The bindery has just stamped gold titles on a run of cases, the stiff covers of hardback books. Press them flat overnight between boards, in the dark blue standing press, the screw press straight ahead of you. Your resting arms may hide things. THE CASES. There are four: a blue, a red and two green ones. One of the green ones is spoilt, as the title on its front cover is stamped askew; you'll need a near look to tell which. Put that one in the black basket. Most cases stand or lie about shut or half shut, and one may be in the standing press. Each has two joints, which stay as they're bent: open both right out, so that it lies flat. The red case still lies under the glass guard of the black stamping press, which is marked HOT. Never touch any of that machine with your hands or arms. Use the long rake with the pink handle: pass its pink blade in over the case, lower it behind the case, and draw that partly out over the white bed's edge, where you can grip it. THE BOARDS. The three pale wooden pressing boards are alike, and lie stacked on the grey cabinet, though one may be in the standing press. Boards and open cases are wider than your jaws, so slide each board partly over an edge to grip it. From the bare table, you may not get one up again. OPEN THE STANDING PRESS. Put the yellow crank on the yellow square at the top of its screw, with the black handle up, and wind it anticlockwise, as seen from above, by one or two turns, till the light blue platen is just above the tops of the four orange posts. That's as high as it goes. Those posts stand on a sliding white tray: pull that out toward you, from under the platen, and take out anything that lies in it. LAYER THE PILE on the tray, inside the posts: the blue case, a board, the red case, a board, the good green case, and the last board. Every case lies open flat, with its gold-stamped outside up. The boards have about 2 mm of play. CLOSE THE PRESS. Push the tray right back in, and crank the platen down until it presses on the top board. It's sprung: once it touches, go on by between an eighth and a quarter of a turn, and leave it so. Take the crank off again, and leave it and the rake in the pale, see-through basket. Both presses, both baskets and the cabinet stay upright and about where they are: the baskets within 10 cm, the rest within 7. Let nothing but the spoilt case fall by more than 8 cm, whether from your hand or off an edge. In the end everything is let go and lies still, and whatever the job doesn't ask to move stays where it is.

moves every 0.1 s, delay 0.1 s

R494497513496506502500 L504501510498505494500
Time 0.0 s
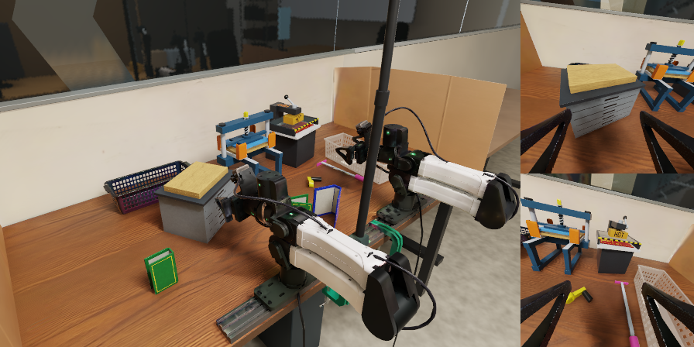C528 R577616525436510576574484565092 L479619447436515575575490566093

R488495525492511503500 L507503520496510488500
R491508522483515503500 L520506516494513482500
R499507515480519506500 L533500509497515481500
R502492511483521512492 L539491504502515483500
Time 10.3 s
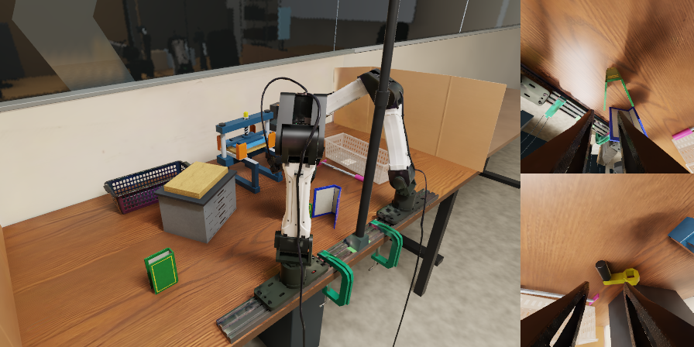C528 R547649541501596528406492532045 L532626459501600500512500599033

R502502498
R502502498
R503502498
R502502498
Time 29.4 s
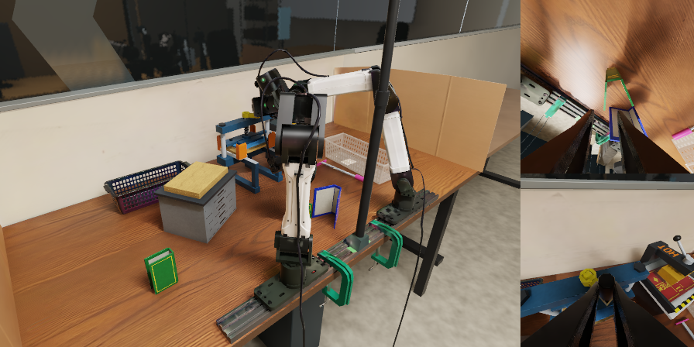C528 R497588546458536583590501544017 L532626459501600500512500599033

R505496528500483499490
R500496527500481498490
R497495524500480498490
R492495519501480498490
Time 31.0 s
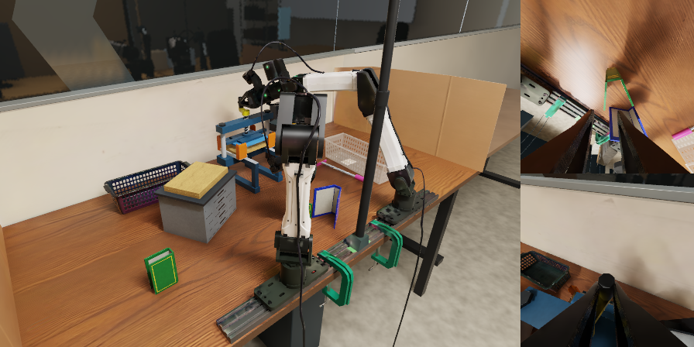C528 R480586557420538547549497587017 L532626459501600500512500599033

R472493451496489503490
R476493448495488503490
R478493443495487503490
R483493440494486503490
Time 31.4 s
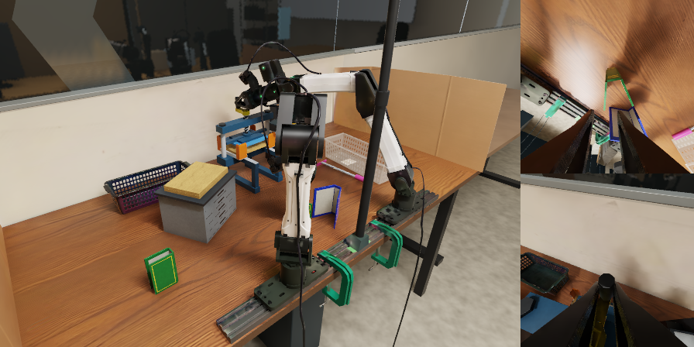C528 R478585555421536550552494585017 L532626459501600500512500599033

R491495441493487502490
R507493457494491502490
R513492472495494503490
R518493482495495503490
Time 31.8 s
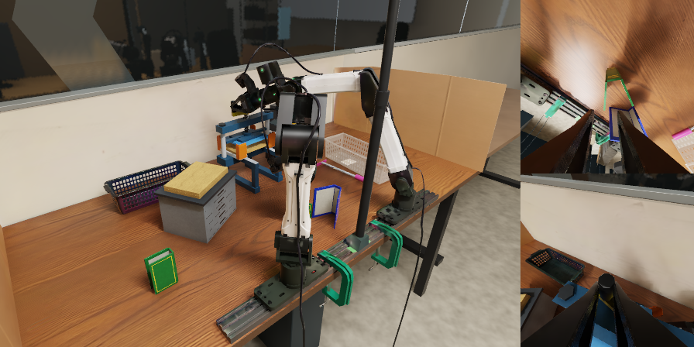C528 R476585541418537542544496590017 L532626459501600500512500599033

R523493490496497502490
R527493497496498502490
R528493501496498502490
R530494509497499502490
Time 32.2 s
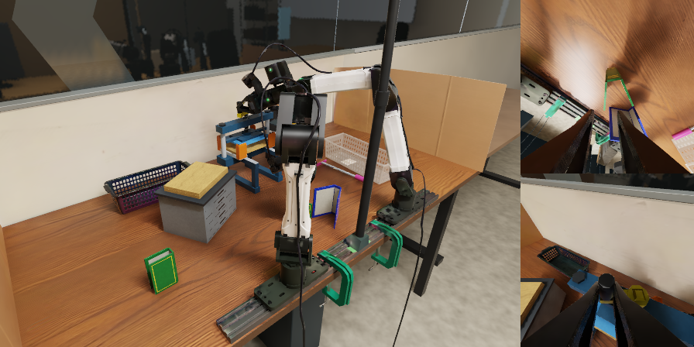C528 R482585536416537539541497591017 L532626459501600500512500599033

R532494515497500502490
R532495521
R532495527
R530495532500503500490
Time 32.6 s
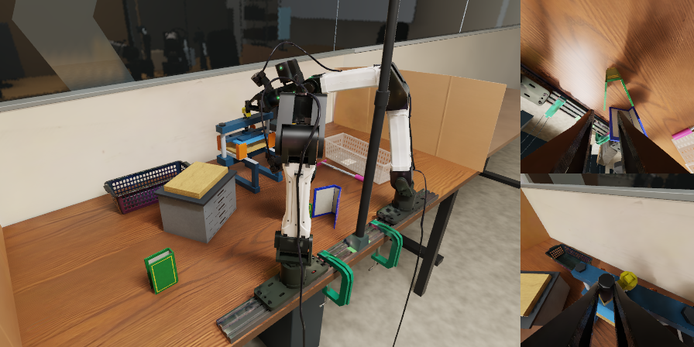C528 R489584537414537534537501593017 L532626459501600500512500599033

R529496537500504500490
R526495541501506500490
R524495545501507500490
R519495546502508500490
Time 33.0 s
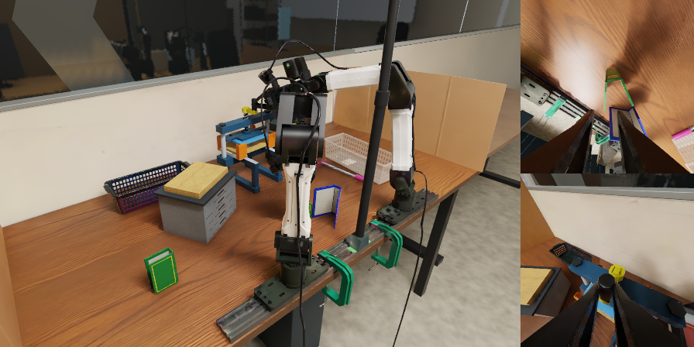C528 R495583541412538530533503594017 L532626459501600500512500599033

R513495545502508500490
R504495536501505500490
R499495534501505500490
R493494530501504500490
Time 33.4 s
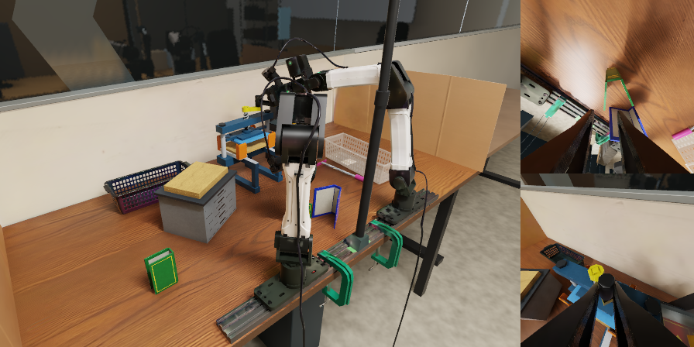C528 R497582549414537534537501593017 L532626459501600500512500599033

R488494525501503501490
R482494520
R477494514
R473494506
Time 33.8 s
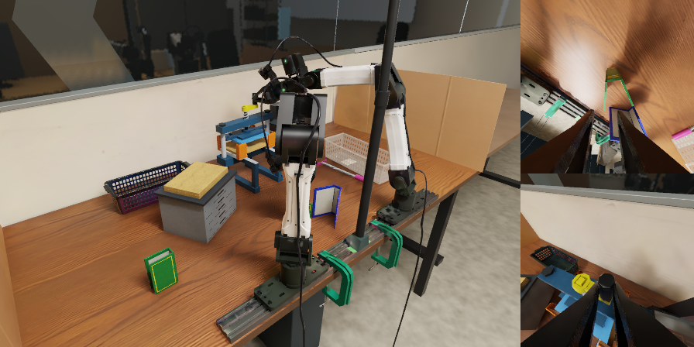C528 R494582556415538537540500592017 L532626459501600500512500599033

R471494501
R468494493
R466494487
R465494480498498502490
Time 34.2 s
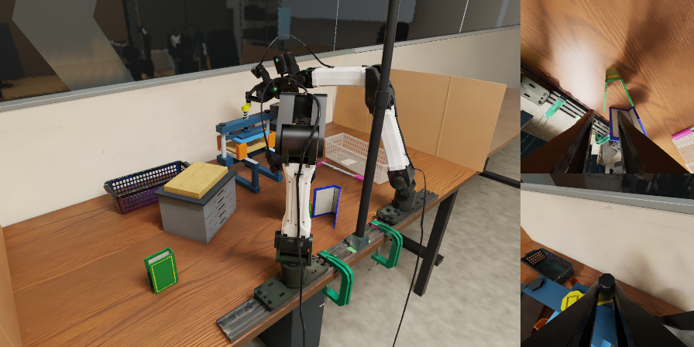C528 R487581559417538541543498590017 L532626459501600500512500599033

R464494474497496502490
R465494468497495503490
R466494462496494504490
R470493458496493504490
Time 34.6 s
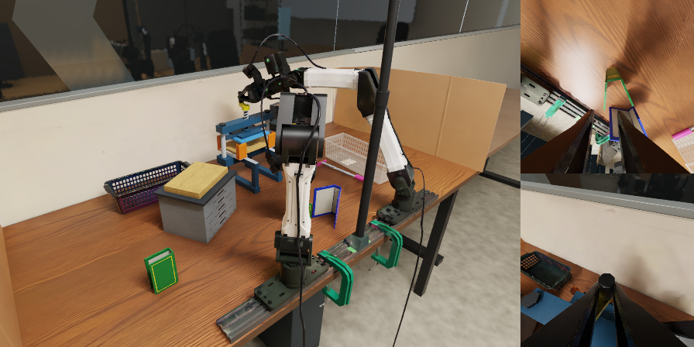C528 R481581557419538545547495588017 L532626459501600500512500599033

R472493454495491504490
R476493450495490503490
R477493444494488503490
R481492441494487503490
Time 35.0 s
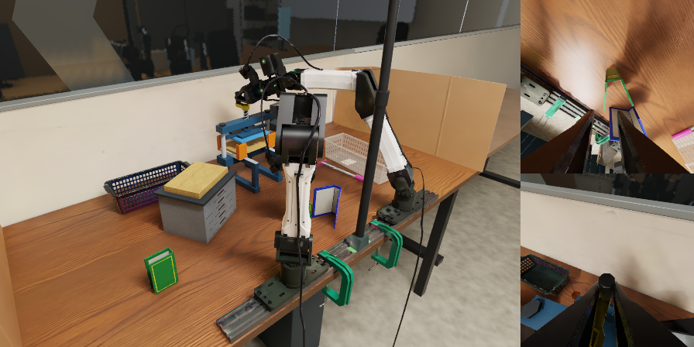C528 R478581555422537550552494585017 L532626459501600500512500599033

R487493440494486503490
R499494450494489503490
R511492468494493503490
R517492480495495503490
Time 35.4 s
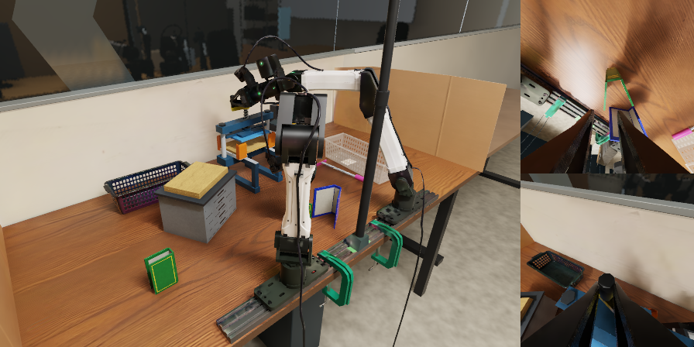C528 R475580542418537543545495589017 L532626459501600500512500599033

R521493486495496502490
R525493492496497502490
R525493497497498502490
R520494500497499502490
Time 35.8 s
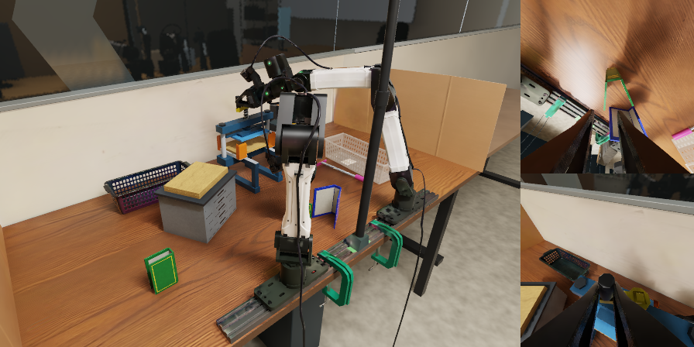C528 R481580537416538539541497591017 L532626459501600500512500599033

R519494504497500502490
R518495505497500502490
R518495505497500502490
R516495506
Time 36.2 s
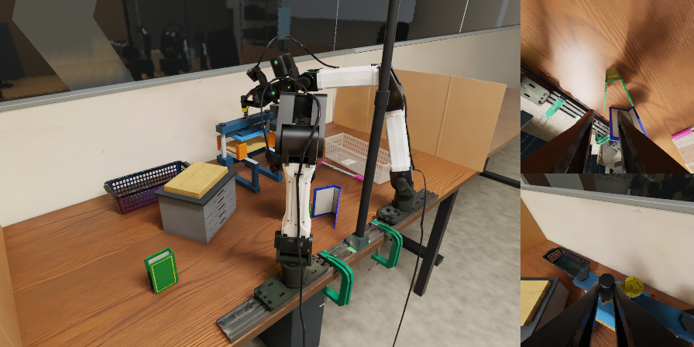C528 R485579536415537538540498592017 L532626459501600500512500599033

R515495506
R515496506
R516495506
R516496506
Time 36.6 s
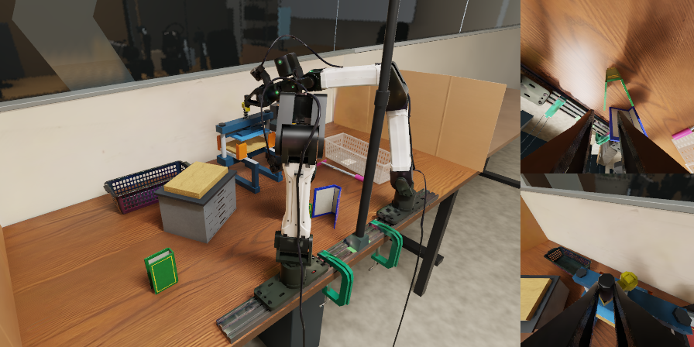C528 R488579536415537537540499592017 L532626459501600500512500599033

R512496505
R509496504
R507496503
R507496503
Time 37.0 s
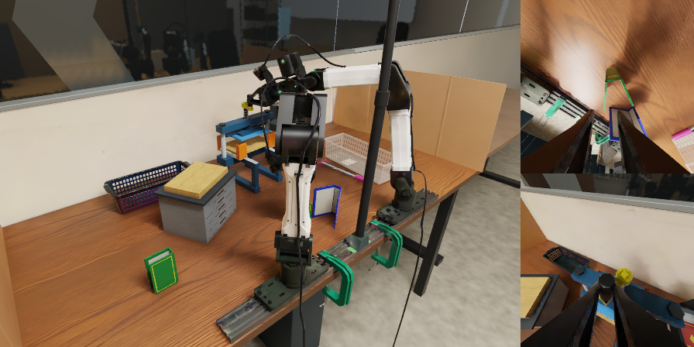C528 R490579537415537538541499591017 L532626459501600500512500599033

R507496503
R507496503
R505496503
R503497501
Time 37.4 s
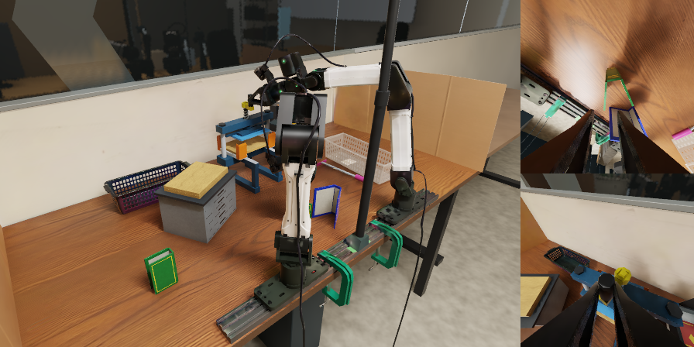C528 R491578537415537537540500592017 L532626459501600500512500599033

R503497501
R502497501
R501497500
R500498499
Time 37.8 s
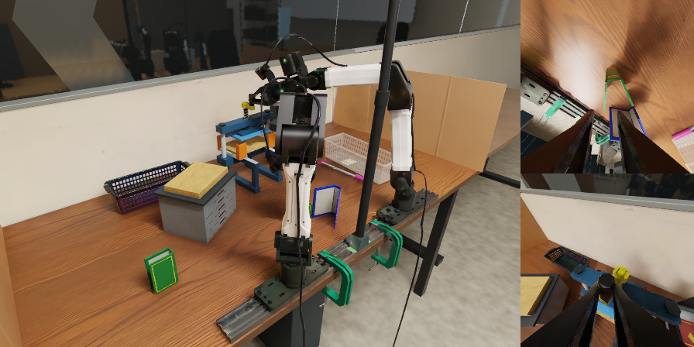C528 R492578538415537537540501592017 L532626459501600500512500599033

R500498499
R500498499
R500498499
R500498499
R500498499
R500498499
R500498499
R500498499
R500498499 L501507503502502500500
L503514506503504500500
L502521502502505500500
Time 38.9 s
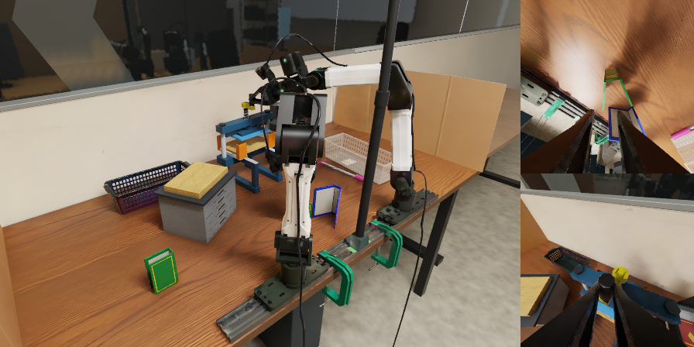C528 R492578538415537537541501591017 L532626460501600502512498599033

L501524496499506500500
L501524494498505501500
L501521495498504501500
L501519495498503501500
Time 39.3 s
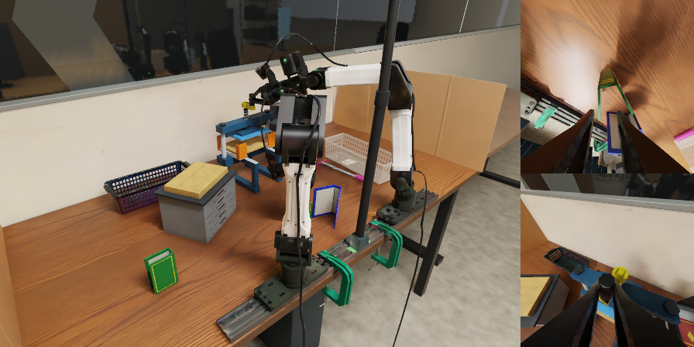C528 R492578538415537538541501591017 L532632461501600504515496599033

L500517494497502501500
L500516493496502501500
L500516493496502501500
L500516493496502501500
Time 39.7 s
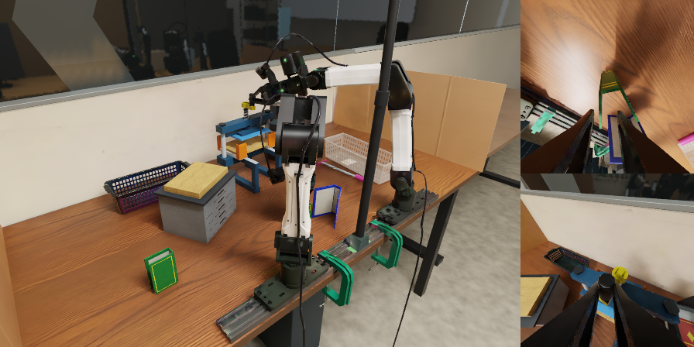C528 R492578538415537538541501591017 L532636461501600504516496599033

L500517492496502501500
L500516492496502501500
L500513493496502501500
L500510495496502501500
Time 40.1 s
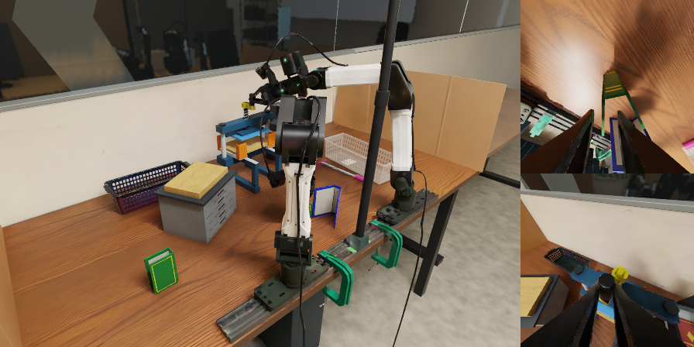C528 R492578538415537538541501591017 L532638459501600503516497599033

L500509496497502501500
L501508496497502501500
L501508496497502501500
L501508496497501501500
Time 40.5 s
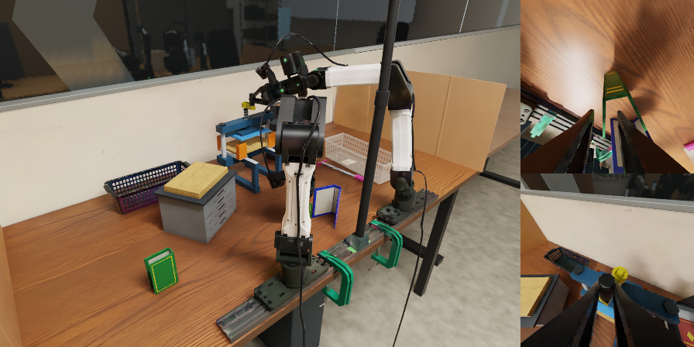C528 R492578538415537538541501591017 L532639459501600502516498599033

L500507497
L500504498
L500502499
hold
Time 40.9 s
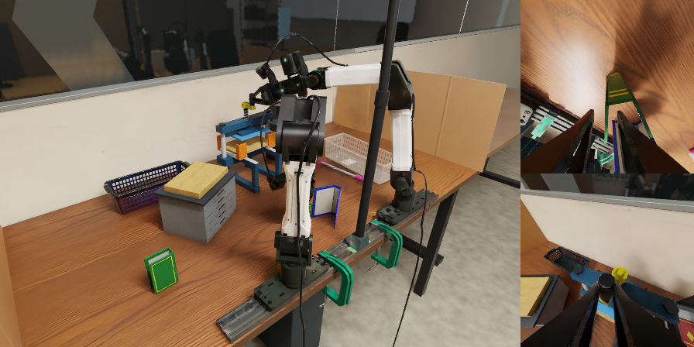C528 R492578538415537538541501591017 L531640459500600500516500599033

hold
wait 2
R501503500500500498534 L500500496498500500468
R502506500499500497534 L499500493497500500468
R511494498501501499523 L498492492497500500490
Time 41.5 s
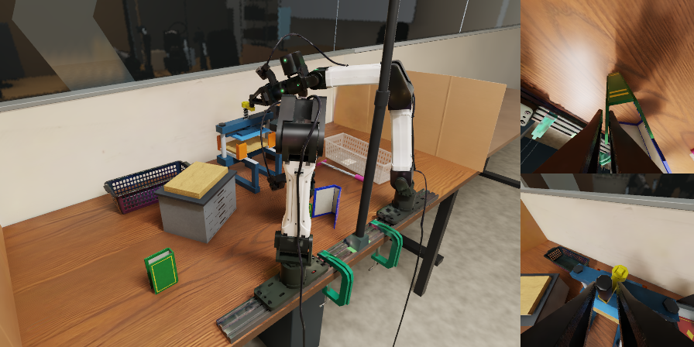C528 R493579538416539537541501591038 L531640458500600500517500599007

R519479496503502502500 L497485491
R527469493504503504500 L495479492
R522475496503503504500 L496479499
R519504503502506501500 L493469504505500500498
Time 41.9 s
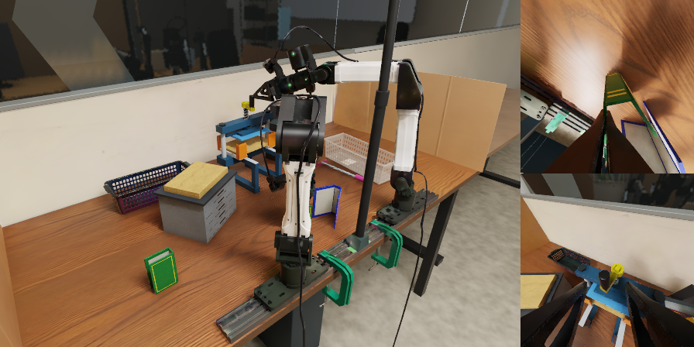C528 R499570535415535539542500591050 L531639454499600492518508598003

R517534509500510498500 L488460503506499501498
R514545512499511497500 L487459504507499502498
R513546513498513497500 L485459508511501502498
R513541514499513499500 L483459510513502502498
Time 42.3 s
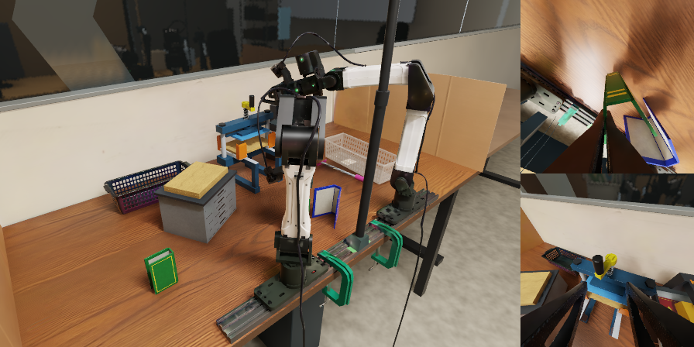C528 R505577535418535545548500588050 L528631452498600492518508598003

R514542514499514500500 L481457510515504503498
R510531512499510499500 L486466509513503502498
R510534511498510498508 L486470509513505503498
R510534512499511500508 L485471509514506504498
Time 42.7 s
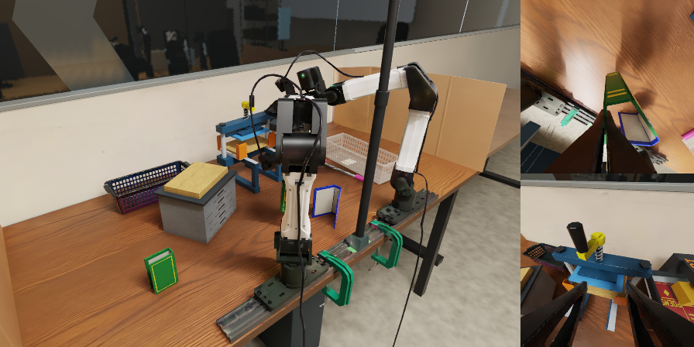C528 R509588538423536553557500582052 L524622454496600503521498598003

R512544512498512499500 L482467511517507505498
R510536510498510498500 L486470509515506504498
R507538510497509498500 L486471509515507504498
R505542511497509498500 L487472509516508504498
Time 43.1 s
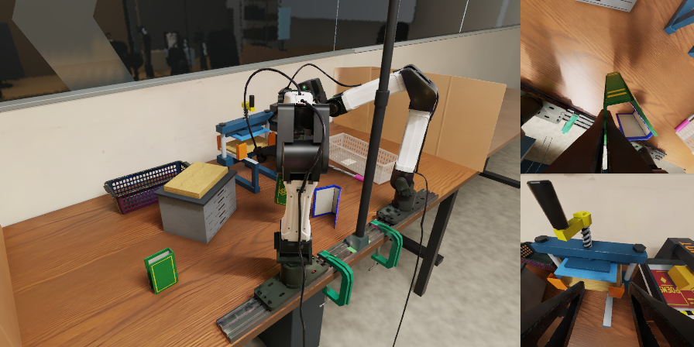C528 R513597540428535560564501577057 L520617455493599513528489595003

R506555512496509497500 L485469509518509505498
R504549510496507495500 L489475505514507504498
R494546515496505495500 L487474504514509505498
R484539521497503496500 L484472505516511506498
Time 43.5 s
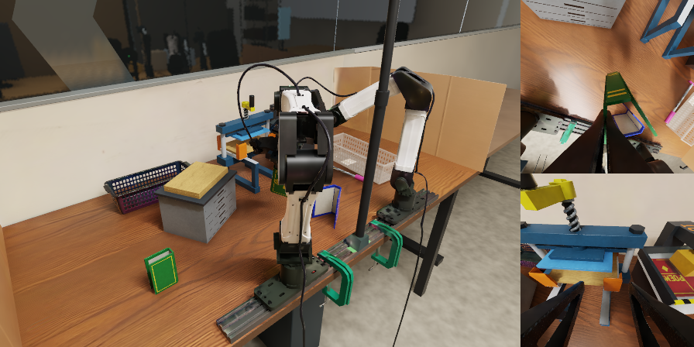C528 R514607542431537563568502573057 L517611457491596528536477590003

R484535520498503497500 L486475503514510505498
R482528525499503497500 L484472501513513506498
R478519529500503499500 L480471503513515508498
R482514525 L473467503509519511498
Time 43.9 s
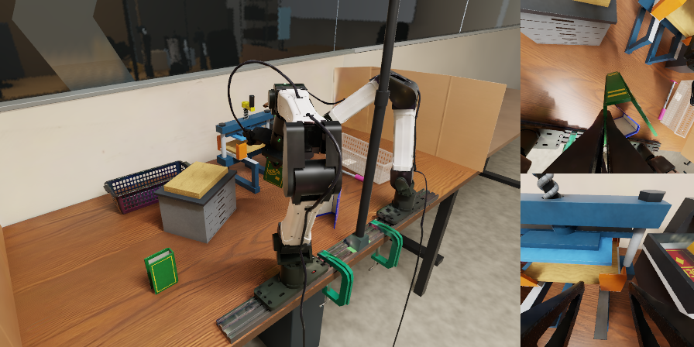C528 R511617547435542563570501571057 L511605459489590541545468583003

R489511516 L471464502503522513498
R493505509 L469463507499524515498
R493502509 L468465513498524516498
R493503508 L477472512499520513498
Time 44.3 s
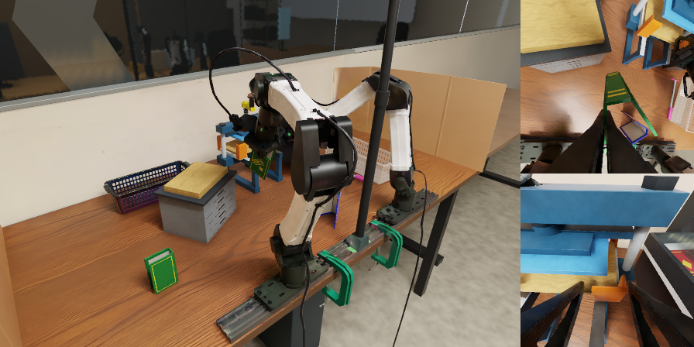C528 R509620550436543564571501570057 L499597460484589543562475575003

R493503508 L475473512499518513498
R495504506 L471472511499516514498
R497504504 L470473512500513514498
R498502502 L469474512499515515498
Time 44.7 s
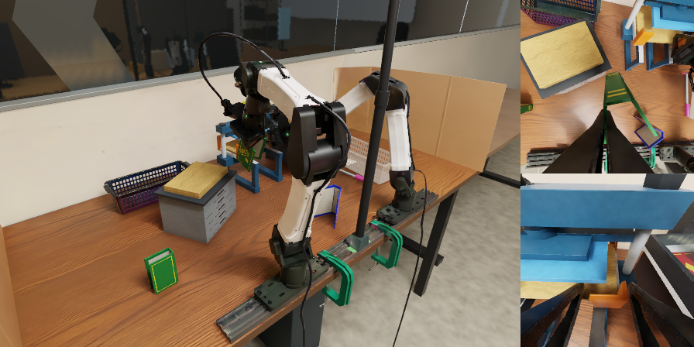C528 R508620551436542565571501570057 L490592464480588542575487564003

L466472513498517517498
L471475510499514514498
L470477511499515515498
L467475513499515516498
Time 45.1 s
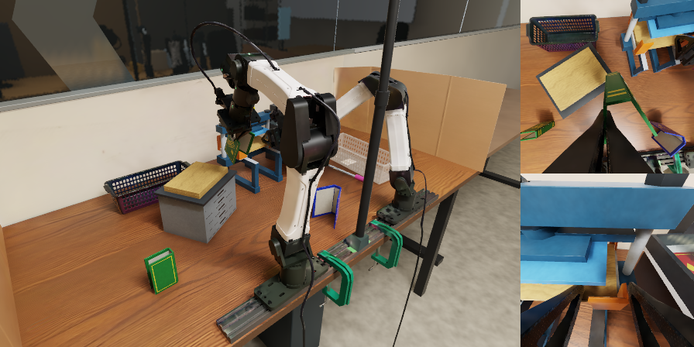C528 R507620552436542565572501570057 L480588469475587542585499553003

L471475513500513514498
L469476513499515515498
L465476514498516517498
L472479510500513514498
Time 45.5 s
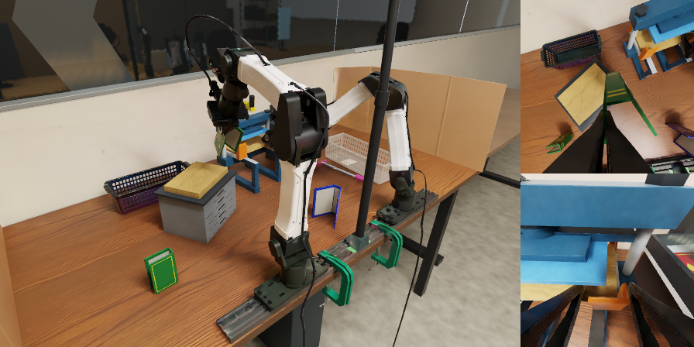C528 R507621552436542565571501570057 L471584473470585543591512540003

L471481511498514515498
L467479512497516516498
L459478516497518519498
L458481517497520519498
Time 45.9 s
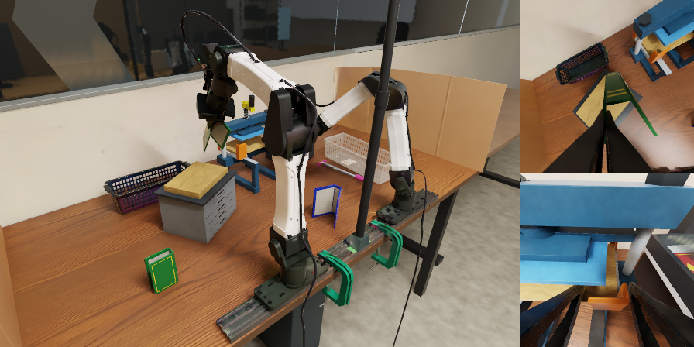C528 R507621552436542565571501570057 L461582478465583544593526526003

L459483516496521520498
L459483516496521520498
L460485516495521520498
L460486517495521520498
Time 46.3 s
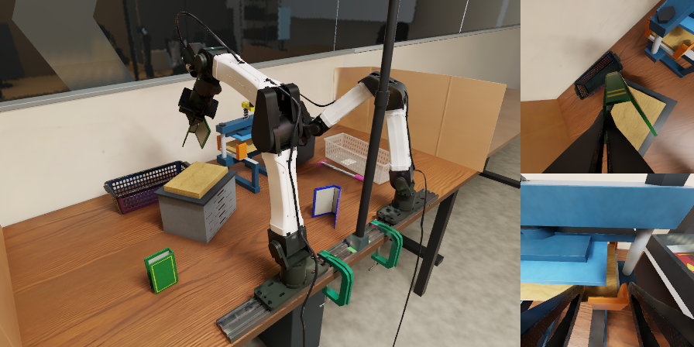C528 R507621552436542565571501570057 L447581484458579546590544506003

L460488517495521520498
L460489516495521520498
L460491516495522520498
L460492516495522520498
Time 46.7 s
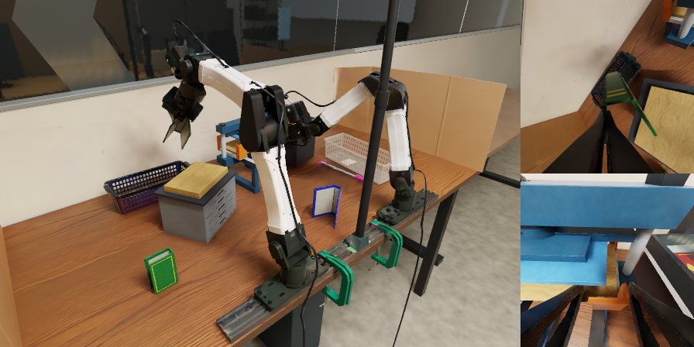C528 R507621552436542565571501570057 L433582490453574548579560486003

L460494517495522520498
L461496517495521520498
L474493512497516515498
L476497509497514514498
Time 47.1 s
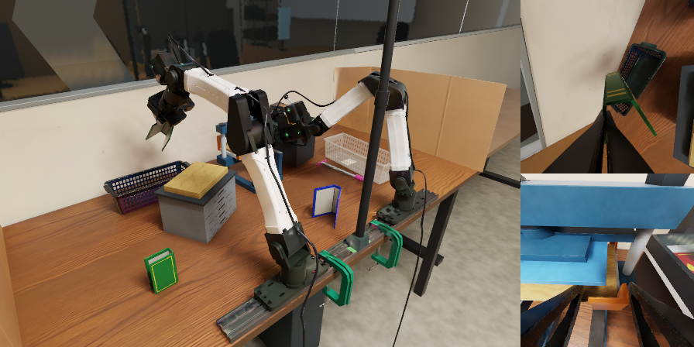C528 R507621552436542565571501570057 L420586495449568552562571467003

L472497510497514515498
L473498508498512513498
L477512507498509509498
L484515507500507506498
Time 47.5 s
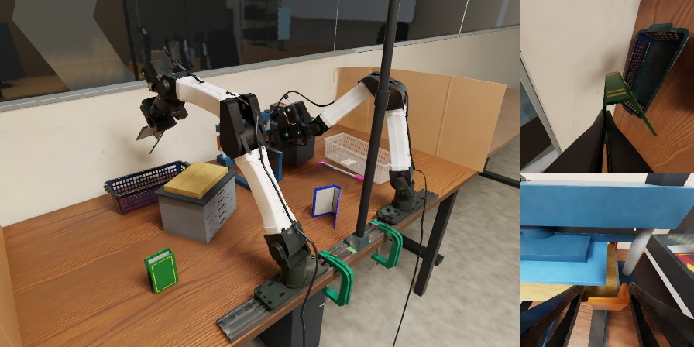C528 R507621552436542565571501570057 L411589499446564555548577457003

L490519505500506503498
L495523503499504500498
L496521501500503498498
L498517500500502498498
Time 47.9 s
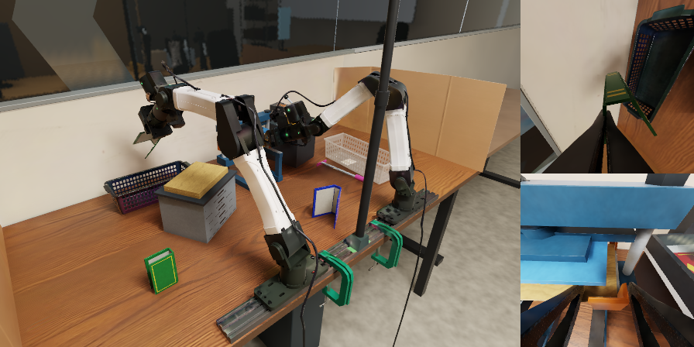C528 R507621552436542565571501570057 L408595501446562556541578453003

L498513501
L498510501
L498508501502501498498
L499508501501501497498
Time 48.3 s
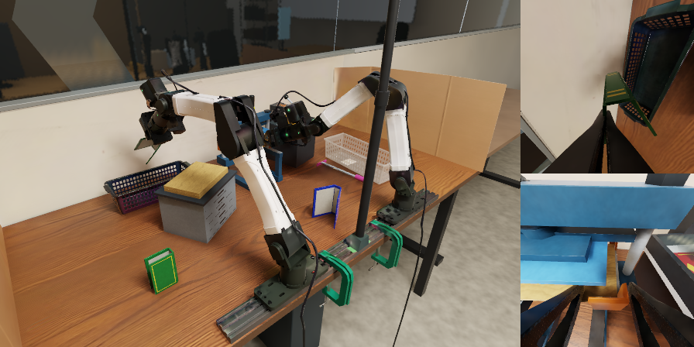C528 R507621552436542565571501570057 L408600501446563556542577452003

L499508501501501497498
L499509501502501497498
L499506501502501498498
L499503501
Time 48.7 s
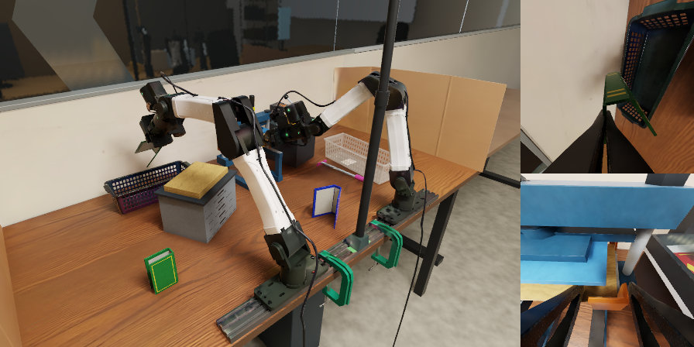C528 R507621552436542565571501570057 L408603501447565555542576451003

hold
L499499501502501498498
L498514500499500496498
L497528499496499494498
L496535501495500493498
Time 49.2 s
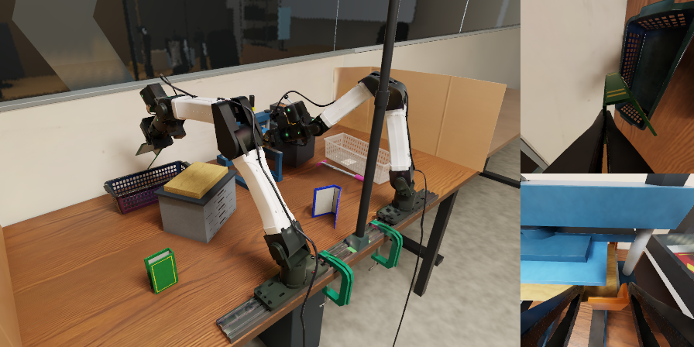C528 R507621552436542565571501570057 L408606501448566554544575450003

L495535502495500494498
L496518502497500497498
L495509503499500498498
L495503504500500499498
